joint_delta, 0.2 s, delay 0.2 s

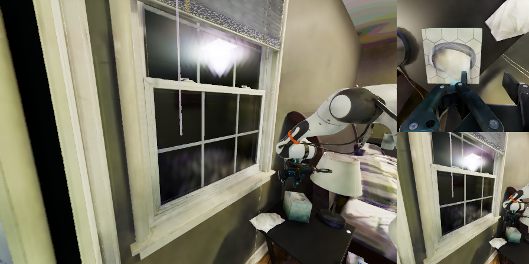R joints -44 23 -7 -117 5 140 5, 377 -462 195, 0 0 -100, 87 50 0, 57. Camera 217 514 706, 70 -69 -20, -70 -71 0

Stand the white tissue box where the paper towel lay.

R492537507477510560468501
